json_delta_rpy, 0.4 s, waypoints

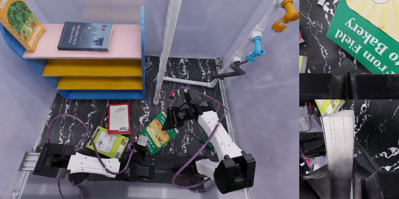R 183 -126 156, -6 77 -64, 33 -59 -74, 23. L 107 -14 67, 84 -23 -50, -25 -97 3, 0. Camera -28 -41 903, 44 0 -90, 4 -100 2

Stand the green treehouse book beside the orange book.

{"right": {"position": {"x": 4.3, "y": 3.4, "z": 14.4}, "rotation": {"roll": 2.8, "pitch": -1.6, "yaw": 0.6}, "grip": 0.00}, "left": {"position": {"x": -4.0, "y": 7.0, "z": -3.1}, "rotation": {"roll": 2.1, "pitch": 0.5, "yaw": -0.5}}}
